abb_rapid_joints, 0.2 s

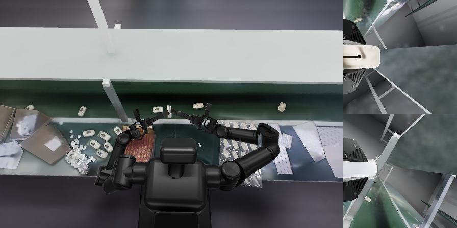R joints 102 -117 -67 -122 -128 -16 33, 418 19 261, 31 94 13, 50 -5 -87, 27. L joints 4 31 -3 -113 94 43 -29, 412 54 256, 38 -89 27, -51 5 86, 44. Camera -163 8 1363, 45 2 -89, 2 -100 -1
T_ROB_R: MoveAbsJ [102.3,-117.3,-66.7,-122.0,-127.7,-16.0,33.2], vmax, fine, tool0;
T_ROB_R: g_MoveTo 27.3;
T_ROB_L: MoveAbsJ [3.8,30.9,-2.6,-112.6,94.3,42.8,-29.2], vmax, fine, tool0;
T_ROB_L: g_MoveTo 43.5;

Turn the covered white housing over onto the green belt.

T_ROB_R: g_MoveTo 0.0;
T_ROB_L: MoveAbsJ [3.9,30.9,-2.5,-112.7,94.3,42.7,-29.2], vmax, fine, tool0;
T_ROB_L: g_MoveTo 0.0;
